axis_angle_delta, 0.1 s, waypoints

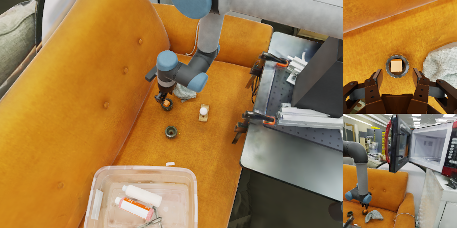R 540 36 87, 4 -4 -100, -31 -95 2, 52. Camera 317 577 1102, 15 -41 -90, -94 -34 0

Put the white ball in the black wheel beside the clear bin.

position: -5.2 0.1 0.5; rotation: -0.12 0.61 0.78 8.8; gripper: 5.2
